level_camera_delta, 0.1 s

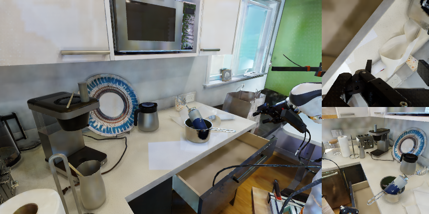R 550 376 811, -45 67 59, -82 -57 3, 72. Camera 558, 0 36 93, 100 0 0

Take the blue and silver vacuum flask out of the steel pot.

R443479527494482468505
